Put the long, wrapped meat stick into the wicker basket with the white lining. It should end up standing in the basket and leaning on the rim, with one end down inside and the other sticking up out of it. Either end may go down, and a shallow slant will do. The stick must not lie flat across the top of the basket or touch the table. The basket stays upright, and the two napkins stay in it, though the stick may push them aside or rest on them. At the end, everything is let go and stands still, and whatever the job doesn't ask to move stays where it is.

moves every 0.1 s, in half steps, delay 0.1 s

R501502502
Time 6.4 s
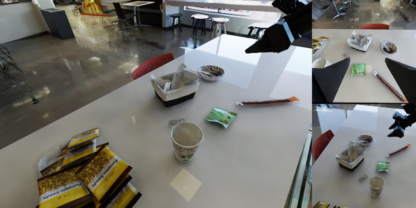C541 R567543361446567551570501572087

R504512507501498495500
R509522511500494488500
R514534519501492483500
R518546526501488478500
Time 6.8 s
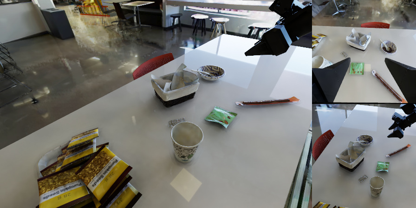C541 R569546362448569550568498573086

R525556529501486474500
R530562531498484473500
R536568529497482472500
R542572531495478473500
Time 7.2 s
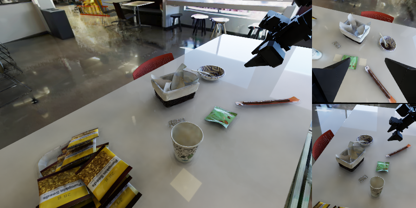C541 R574558368456578544559488580086

R547576528495476473500
R552578524492474475500
R554578519491472477500
R555578513489472481500
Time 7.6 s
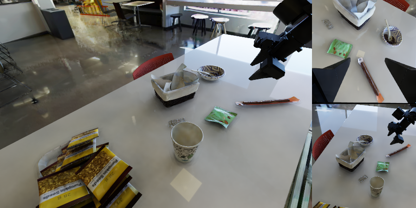C541 R584573373463587532541484590086

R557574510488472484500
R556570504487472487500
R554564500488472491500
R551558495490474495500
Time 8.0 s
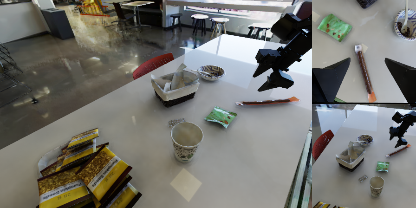C541 R596588374467593518521489597086

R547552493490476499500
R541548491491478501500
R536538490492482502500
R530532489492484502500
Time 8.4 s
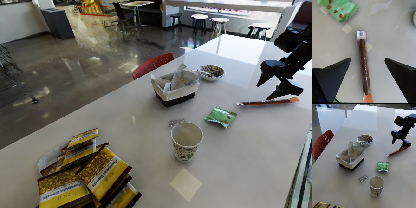C541 R605598373465593506505496600086

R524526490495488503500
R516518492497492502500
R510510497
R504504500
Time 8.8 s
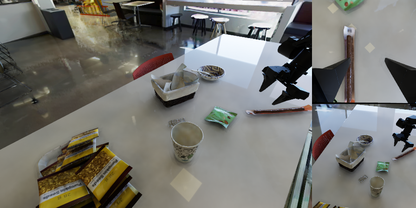C541 R610602371463593500498499600086

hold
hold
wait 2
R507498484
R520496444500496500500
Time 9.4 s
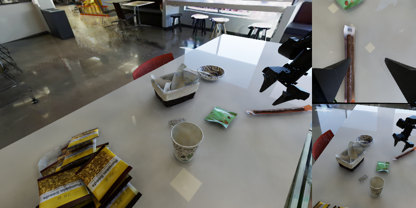C541 R610603370463593499498500600086

R529498412
R523502423499496498500
R510502463
R501500495
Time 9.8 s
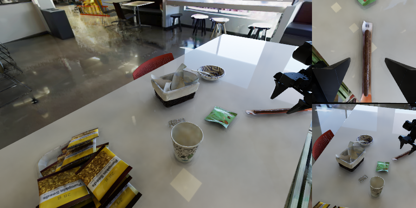C541 R615602356463593498495500600086

hold
hold
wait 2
R497512499500500500464
R496522500501502502464
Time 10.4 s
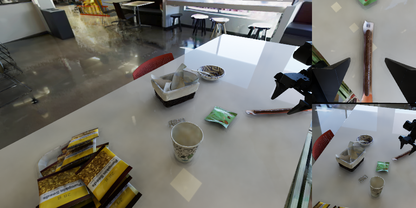C541 R614602356463593498495500600079

R494530501501502502477
R491530501
R493524500498502501508
R496516500
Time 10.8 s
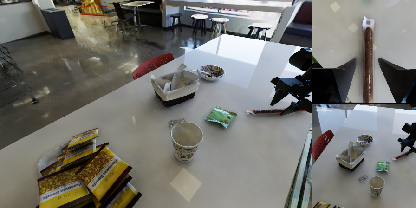C541 R613608357462593499496499600047

R500512500
R500508500500500500460
R500504500500500500460
R500500500500500500465
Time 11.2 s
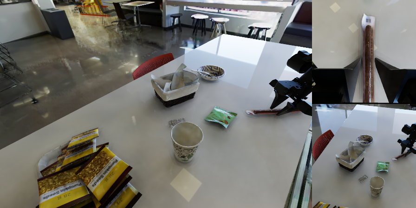C541 R613610357462593499497500600024

R499500498500500500487
R500500500500500500489
R500500500500500500489
R500500500500500500489
R499464505
R496428509502502499490
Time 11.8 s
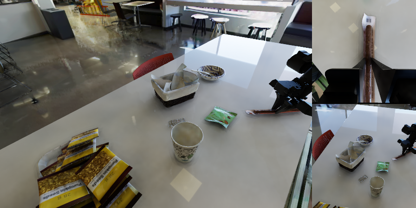C541 R613608358462593500497499600011

R485408530509506499490
R477412547512508497490
R472418562514510496490
R471420564516512495490
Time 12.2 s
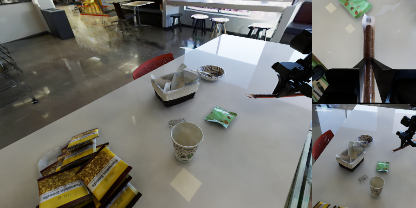C541 R609592364464593506500494600011

R470422567516514495490
R469424565516514495490
R482456539510508497490
R494486513
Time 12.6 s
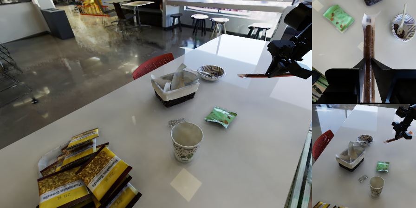C541 R604578377468593518509484598011

hold
hold
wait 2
R496498505
R487498517504504500490
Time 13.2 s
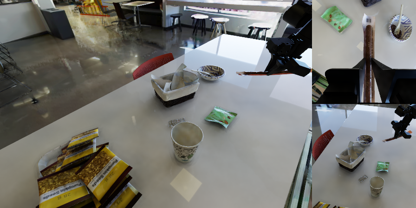C541 R603577378469593519509483598011

R473496537510508501490
R456492555516512504490
R441488569520516506490
R423482577524520509490
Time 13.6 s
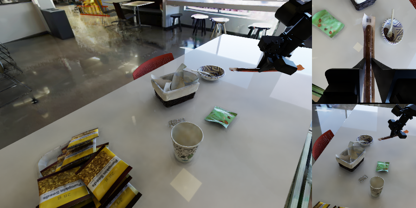C541 R597577386469591528515476596011

R407474582528522516490
R389464584531524524490
R373458577530526531490
R359450564527526537490
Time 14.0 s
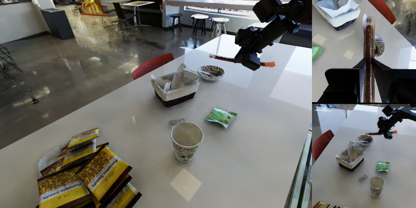C541 R577572402466580550533461586011

R352444552525524546490
R349440536524522551490
R350434519521520558490
R354434502517518560490
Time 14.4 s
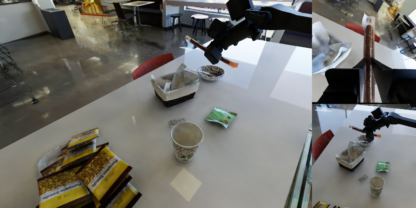C541 R546563412455557569559461571011

R362436485511514561490
R377440474507510559490
R394446468504506556490
R411454465502502550490
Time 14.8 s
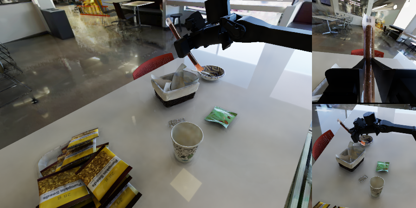C541 R518551409444531577577484562011

R431462467500502542490
R448472473500500531490
R472484484500500519490
R490494495500500507490
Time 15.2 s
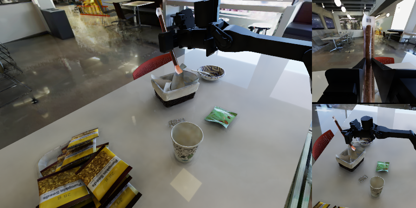C541 R505545403440515578579503561011

hold
hold
hold
hold
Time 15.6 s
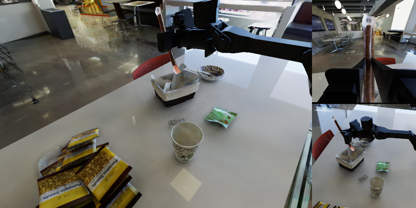C541 R504544403440514578580504560011

hold
R499510503499502498490
R498524504495502496490
R499532505492502495490
R499534505492500495490
R496534505494500494490
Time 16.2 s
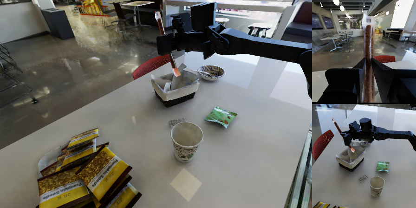C541 R504549404441518579580504559011

R496530505494500494490
R500518504
R499518503496502498490
R498526504495502496490
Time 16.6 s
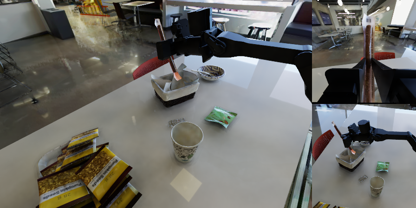C541 R504554405442523578581504559011

R499532505492502495490
R499532505492502495490
R499532505494500494490
R500530504495500496490
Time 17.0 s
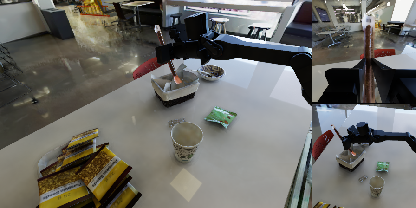C541 R504559405444528578582504558011

R500520504
R500522504495502496490
R500524504495502496490
R500530504492502495490
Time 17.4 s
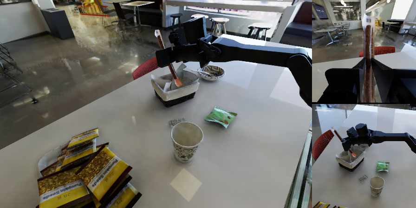C541 R504564406445531578582503557011

R498534504492502495490
R499532505492502495490
R499528505495500496490
R499522503
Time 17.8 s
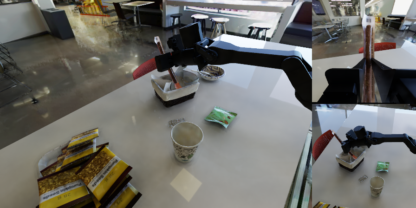C541 R504570407447537577583503556011

R499522503496500498490
R499522503495502496490
R499516503
R503520505496502498490
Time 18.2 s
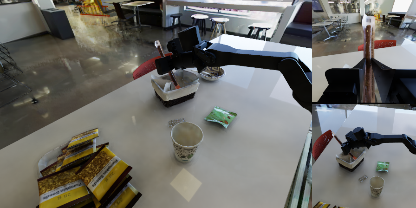C541 R504574408448540576583503555011

R502520503495500496490
R499514503
R498512501497500499490
R500512500
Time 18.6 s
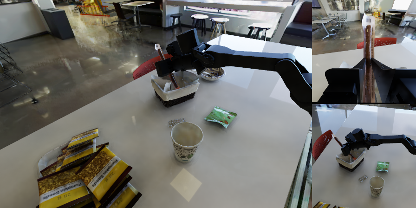C541 R505577408450542575584503555011

R500514500496500498490
R499512503
R501508502
R500506500499500498490
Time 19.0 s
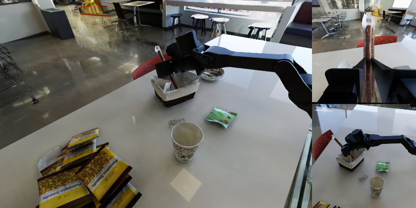C541 R504579408450544575584503554011

R498508501
R499506503
R500510500497500499490
R500510500
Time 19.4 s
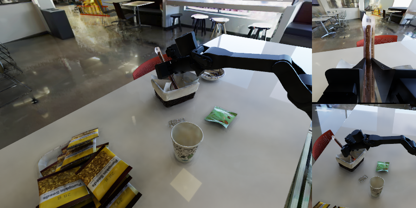C541 R504581409451545575584502554011

R500508500
R501510502497502499490
R499510503
R499508503
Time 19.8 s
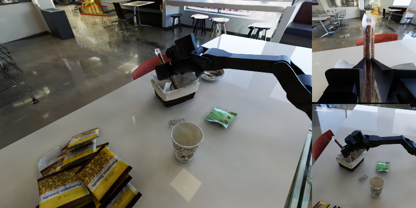C541 R504583409451546574584503554011

R500504500499500498529
R499504498499500498529
R500500500500500500526
hold
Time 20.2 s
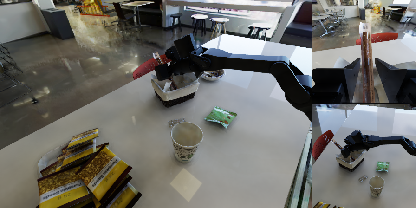C541 R504583409451547574584503554043

hold
hold
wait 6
R523470472
R545440443
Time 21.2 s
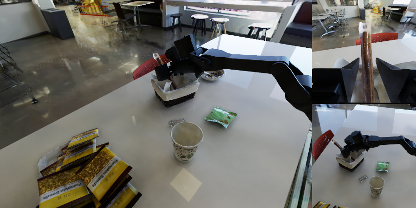C541 R506583407452548574584502554040

R555424429
R557420428
R533458459
R511488487
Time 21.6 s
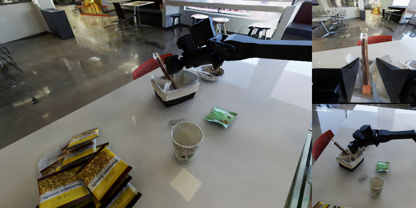C541 R515567394451546574584503554040

hold
hold
hold
hold
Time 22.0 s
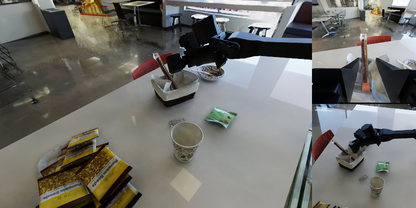C541 R515568395451546574584503554040

hold
hold
hold
hold
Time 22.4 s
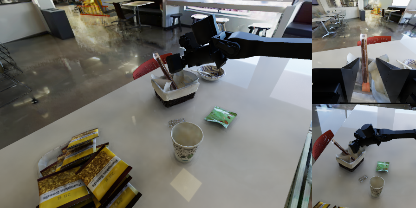C541 R515568395451546574584503554040

hold
hold
hold
hold
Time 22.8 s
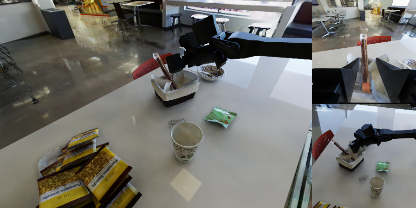C541 R515568395451546574584503554040

hold
hold
hold
hold
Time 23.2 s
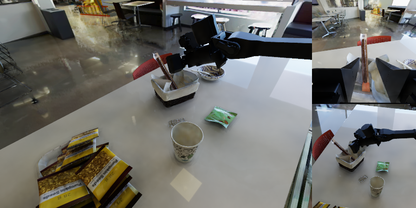C541 R515568395451546574584503554040

done
